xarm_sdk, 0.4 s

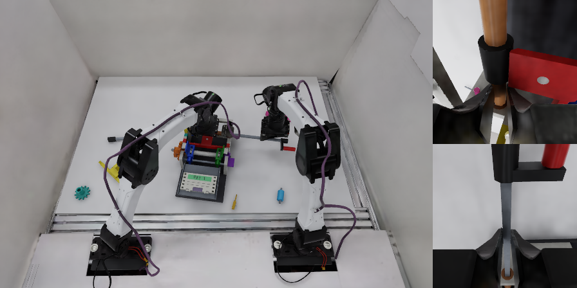R 390 -209 86, -2 -9 -100, -99 16 1, 8. L 428 51 83, 29 -9 -95, -94 13 -30, 16. Camera -170 -14 946, 53 -1 -85, -1 -100 0
right.set_servo_cartesian([390.1, -208.9, 86.3, 179.5, -5.4, -98.9])
right.set_gripper_position(77)
left.set_servo_cartesian([427.7, 51.0, 83.2, -162.5, -2.5, -98.9])
left.set_gripper_position(148)

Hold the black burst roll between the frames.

right.set_servo_cartesian([393.4, -195.6, 95.5, 178.8, -2.6, -98.6])
right.set_gripper_position(0)
left.set_servo_cartesian([425.8, 50.1, 86.3, -162.9, -2.6, -99.8])
left.set_gripper_position(0)
